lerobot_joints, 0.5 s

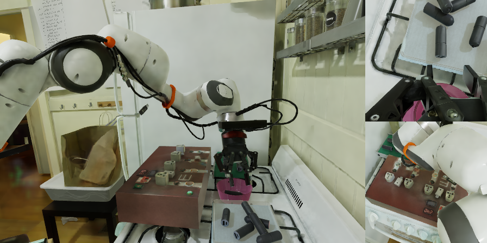R joints 5 39 4 -78 -30 99 -55, 671 -26 97, -18 -49 -85, -95 31 2, 45. Camera 278 -530 420, 38 90 -20, 92 -39 -4
{"j1.pos": 5.2, "j2.pos": 38.9, "j3.pos": 3.8, "j4.pos": -77.8, "j5.pos": -30.2, "j6.pos": 99.1, "j7.pos": -55.2, "grip.pos": 51}

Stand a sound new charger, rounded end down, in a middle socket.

{"j1.pos": 7.8, "j2.pos": 41.7, "j3.pos": 0.9, "j4.pos": -75.7, "j5.pos": -34.9, "j6.pos": 94.7, "j7.pos": -53.1, "grip.pos": 51}
